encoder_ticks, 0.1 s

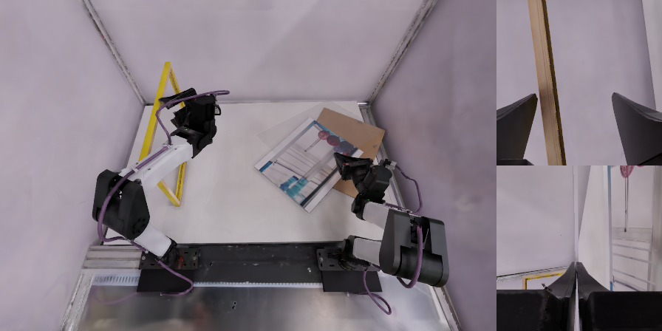R joints -15 73 13 47 -20 81, 344 -303 142, 97 9 -21, -20 -11 -97, 1. L joints -25 94 72 -1 -63 68, 425 292 302, 76 63 -17, -11 -14 -98, 85. Camera -120 10 856, 51 3 -86, 1 -100 -3
1872,2880,2195,2585,1821,2966,1,1766,3114,2868,2040,1333,2823,85

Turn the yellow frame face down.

1872,2880,2195,2585,1821,2967,0,1778,3099,2759,2402,1302,3096,86
